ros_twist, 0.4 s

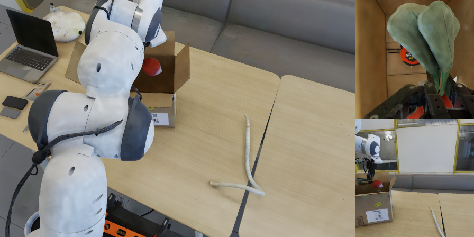R 681 244 311, -3 26 -96, 94 33 6, 16. Camera 85 -210 1043, 48 23 -85, 42 -91 0

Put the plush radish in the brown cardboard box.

twist: {linear: {x: 0.000, y: -0.001, z: -0.132}, angular: {x: 0.00, y: 0.00, z: 0.00}}
gripper: {position: 0.000}
